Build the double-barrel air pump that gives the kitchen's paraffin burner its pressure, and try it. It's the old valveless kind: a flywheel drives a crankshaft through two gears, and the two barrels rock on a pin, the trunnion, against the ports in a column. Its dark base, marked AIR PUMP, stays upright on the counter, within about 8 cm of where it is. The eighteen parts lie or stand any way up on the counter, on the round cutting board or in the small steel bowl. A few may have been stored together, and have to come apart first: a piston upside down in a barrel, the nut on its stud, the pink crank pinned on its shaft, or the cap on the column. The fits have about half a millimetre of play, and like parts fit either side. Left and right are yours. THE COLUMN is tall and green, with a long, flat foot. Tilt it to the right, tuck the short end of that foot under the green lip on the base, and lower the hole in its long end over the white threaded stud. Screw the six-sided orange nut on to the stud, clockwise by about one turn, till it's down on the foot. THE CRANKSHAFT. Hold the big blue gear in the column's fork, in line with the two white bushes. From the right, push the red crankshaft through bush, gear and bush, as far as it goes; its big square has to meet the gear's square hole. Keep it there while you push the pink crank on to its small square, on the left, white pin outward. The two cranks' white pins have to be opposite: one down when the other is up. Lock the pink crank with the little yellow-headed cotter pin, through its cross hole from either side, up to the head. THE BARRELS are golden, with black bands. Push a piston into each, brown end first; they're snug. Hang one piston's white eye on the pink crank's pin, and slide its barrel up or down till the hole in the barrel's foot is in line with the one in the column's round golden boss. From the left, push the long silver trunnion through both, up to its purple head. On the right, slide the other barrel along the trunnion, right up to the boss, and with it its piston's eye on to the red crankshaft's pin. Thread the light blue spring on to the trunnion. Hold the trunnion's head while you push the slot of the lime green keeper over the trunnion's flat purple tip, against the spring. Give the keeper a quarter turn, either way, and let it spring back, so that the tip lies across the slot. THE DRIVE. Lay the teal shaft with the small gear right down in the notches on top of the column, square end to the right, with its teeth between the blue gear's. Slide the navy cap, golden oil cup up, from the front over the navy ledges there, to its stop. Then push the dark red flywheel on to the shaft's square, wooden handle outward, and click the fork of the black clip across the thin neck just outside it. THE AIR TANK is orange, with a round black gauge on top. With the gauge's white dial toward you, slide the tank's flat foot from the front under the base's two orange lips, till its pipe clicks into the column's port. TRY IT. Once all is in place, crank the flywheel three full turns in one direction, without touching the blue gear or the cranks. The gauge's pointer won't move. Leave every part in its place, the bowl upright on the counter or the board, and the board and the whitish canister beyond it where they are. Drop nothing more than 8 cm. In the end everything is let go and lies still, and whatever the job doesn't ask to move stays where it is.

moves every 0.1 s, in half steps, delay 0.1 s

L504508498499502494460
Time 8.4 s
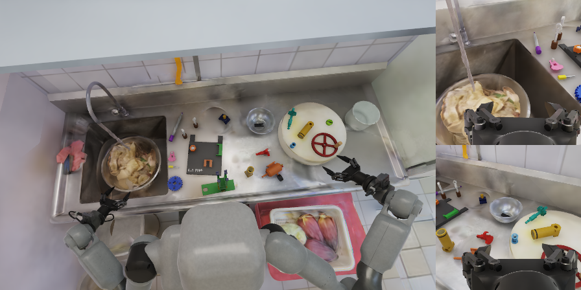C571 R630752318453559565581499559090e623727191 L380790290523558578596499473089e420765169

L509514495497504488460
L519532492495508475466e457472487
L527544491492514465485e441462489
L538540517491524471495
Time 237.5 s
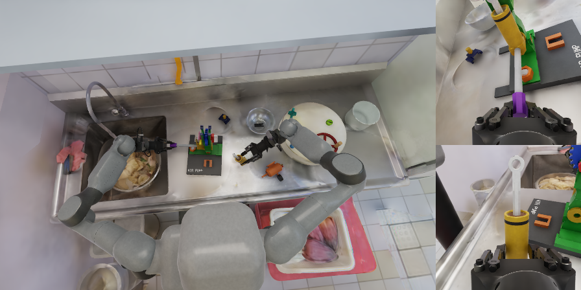C571 R531792327429559463460509591038e619695288 L442803354571565526498539408022e369728252

L516498500
L514500500
L508500501
L508500501
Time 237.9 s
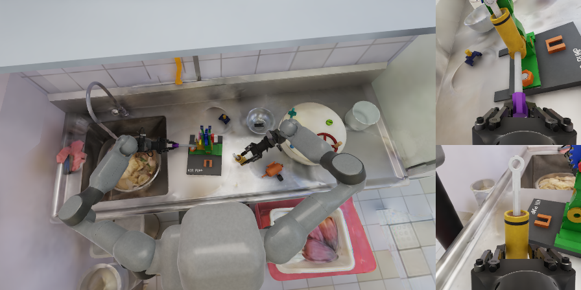C571 R531792327429559463460509591038e619695288 L444803354571565526498539408022e369728253

L508498501
L510498499
L512498499
L508500499
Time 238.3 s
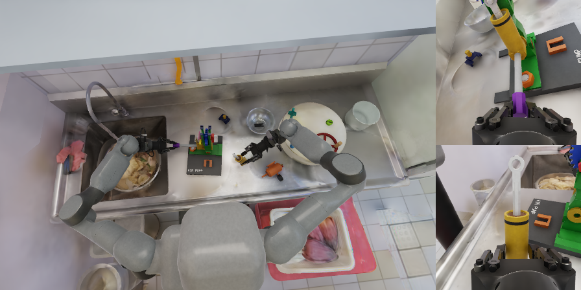C571 R531792327429559463460509591038e619695288 L446803354571565526498539408022e369728253

hold
hold
hold
L510500499
L520500498
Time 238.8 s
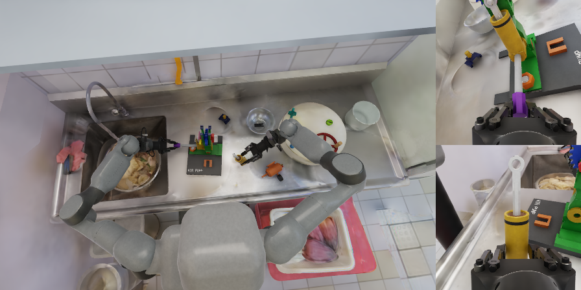C571 R531792327429559463460509591038e619695288 L446803354571565526498539408022e369728253

L530500498
L532498498
L534498498
L534498498
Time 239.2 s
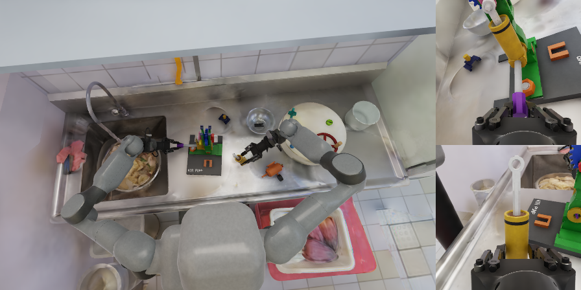C571 R531792327429559463460509591038e619695288 L452803354571565526498539408022e370729255

L534500498
L534500500
L534500498
L534498498e508516503
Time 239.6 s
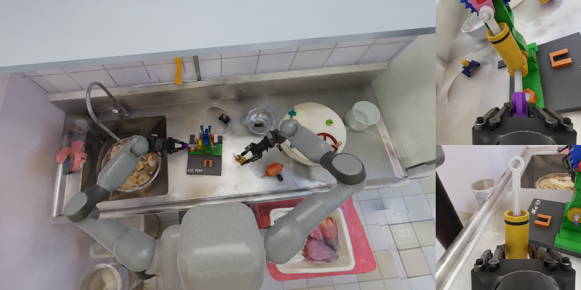C571 R531792327429559463460509591038e619695288 L459803354571565526498539408022e371731256

L534498498e508518503
L532498498
L520498498
L518498500
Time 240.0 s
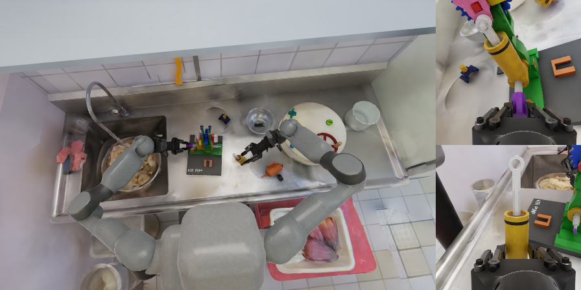C571 R531792327429559463460509591038e619695288 L464803354571565526498539408022e373733257

L518498500
L520498498
L514498500
L512498499
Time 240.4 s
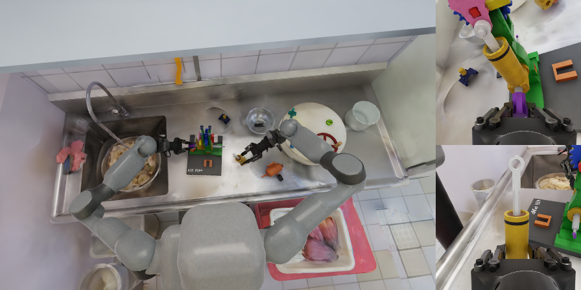C571 R531792327429559463460509591038e619695288 L468803354571565526498539408022e374734259

L512500499
L512498499
L512498499
L510498499
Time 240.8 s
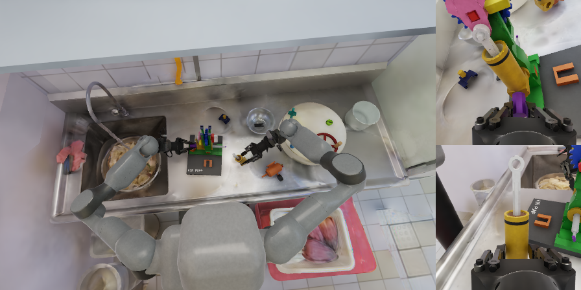C571 R531792327429559463460509591038e619695288 L469803354571565526498539408022e374734259

L506498499
L504498500
L504498500
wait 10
R497502510500506504490
R494502519501510508490
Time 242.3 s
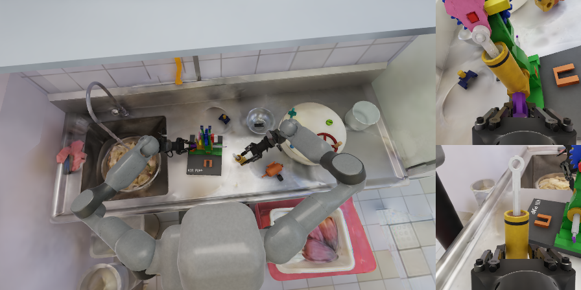C571 R531792327428559463460508591038e619696288 L470803354571565526498539408022e375734259

R487504543502522520490
R480504564500534530490
R483514577498542534490
R480516582498546536490
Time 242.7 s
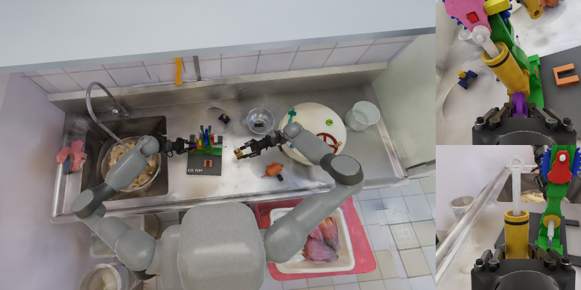C571 R527792338414546478476502597038e620701287 L470803354571566526498539408022e375734259

R474518565498540530490
R468516547497530522490e499552494
R463508522499514512490e498538496
R465502508499506506490
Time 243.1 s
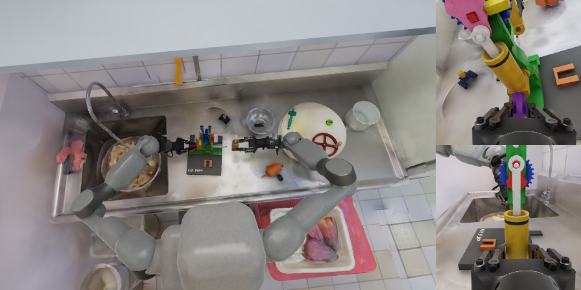C571 R521794351404528502502500600038e619710287 L470803354571566526498539408022e375734259

R476500499
R486498496
R496500498
hold
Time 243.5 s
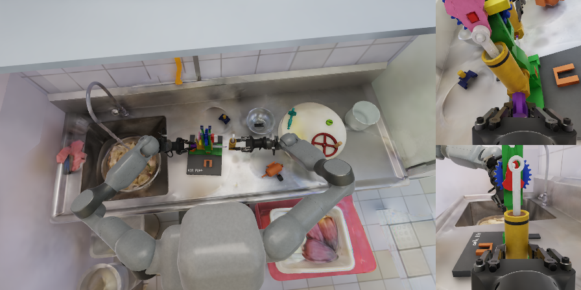C571 R518794351404527502503500600038e619712287 L470803354571566526498539408022e375734259

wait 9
R498500500
hold
R490500499
R486500500
R488500499e503512492
R490500501e505514491
R490498501
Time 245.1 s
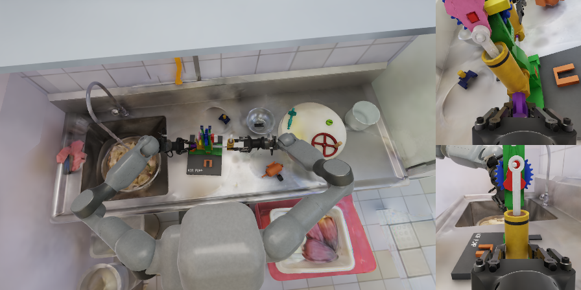C571 R515794351404527502502500600038e619713287 L470803354571566526498539408022e375734259

R490500501
R494500499
R494500499
R492500501
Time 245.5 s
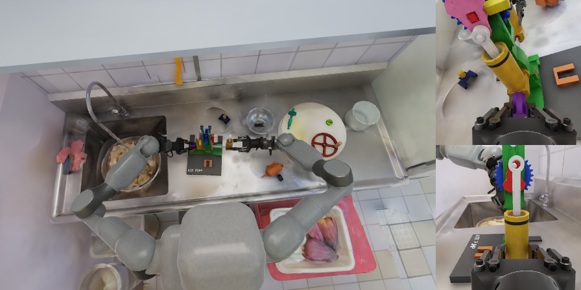C571 R514794351404527502503500600038e619714287 L470803354571566526498539408022e375734259

R492500501e503510494
R496500500e503510492
hold
R504502498
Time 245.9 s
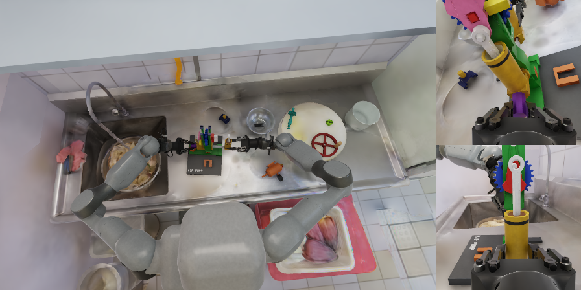C571 R513794351404527502502500600038e619715287 L470803354571566526498539408022e375734259

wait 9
R490500501
R480500502
R468500500
R464500500
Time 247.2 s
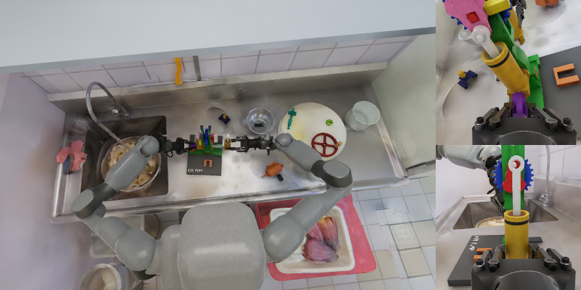C571 R510794351404527503503500600038e618715287 L470803354571566526498539408022e375734259

R462500499500498498490
R464500500
R476500499e496512502
R480500500e498514498
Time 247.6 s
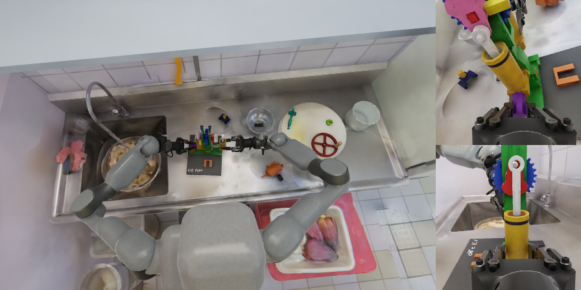C571 R504794351404528502502500600038e617716289 L470803354571566526498539408022e375734259

R480500500
R480500500
R482500500
R484500500
